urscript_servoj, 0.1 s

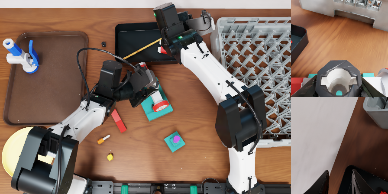R joints 28 125 107 -28 45 89, 551 -102 201, 76 -39 -52, -64 -35 -68, 24. L joints -19 94 44 10 40 27, 342 22 128, 36 -79 -49, -91 -41 0, 36. Camera 29 38 898, 34 1 -94, 1 -100 0
servoj([0.4941, 2.1784, 1.8646, -0.4913, 0.7769, 1.5495]) # right
rq_move(188) # right
servoj([-0.3323, 1.6335, 0.7612, 0.1756, 0.7028, 0.4690]) # left
rq_move(152) # left

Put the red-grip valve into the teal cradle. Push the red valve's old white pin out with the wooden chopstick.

rq_move(187) # right
servoj([-0.3315, 1.6395, 0.7582, 0.1892, 0.7030, 0.4676]) # left
rq_move(255) # left
